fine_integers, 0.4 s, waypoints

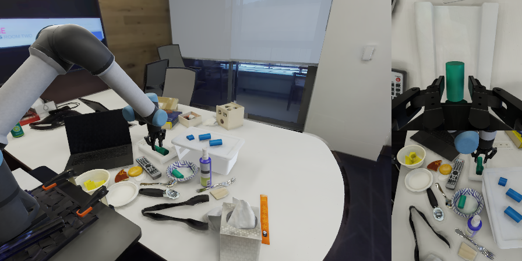R 677 80 43, -1 -1 -100, 98 -19 -1, 38. Camera -47 -660 653, 74 49 -46, 53 -85 -4
67684,7978,4345,24193,20035,-182,3763

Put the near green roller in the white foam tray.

67696,7941,8919,24207,19997,-140,3758
